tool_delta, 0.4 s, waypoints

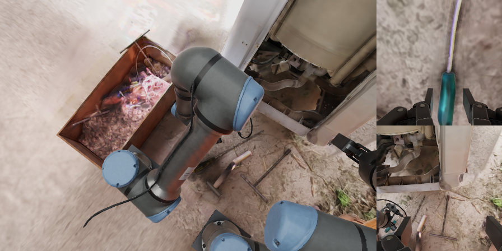R 392 561 82, 27 88 39, 80 2 -60, 88. L 115 1195 268, -14 99 -5, 28 -1 -96, 39. Camera 1232, 0 97 25, 100 0 0

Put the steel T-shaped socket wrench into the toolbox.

L500500484500500500495
